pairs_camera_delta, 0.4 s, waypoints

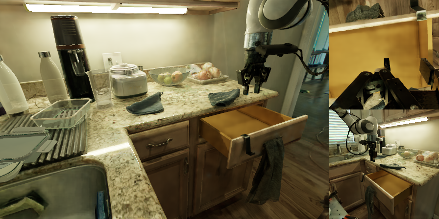R 352 -73 661, 7 93 35, -96 15 -22, 48. Camera 312, -4 -92 -40

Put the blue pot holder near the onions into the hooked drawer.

position x=+9 y=-94 z=+144 rotation rx=+2.4 ry=+3.5 rz=+2.0 grip=-1
